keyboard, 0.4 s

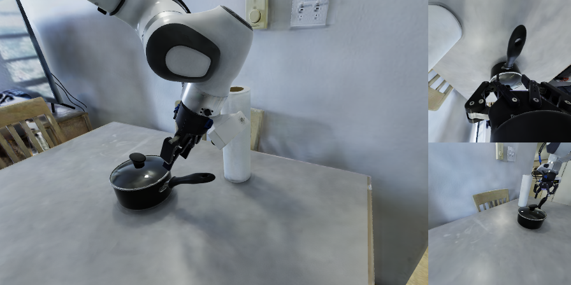R -116 292 476, -45 88 16, -47 -8 -88, 64. Camera 434, -3 46 89, 100 7 0

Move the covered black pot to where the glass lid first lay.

> d1 x1
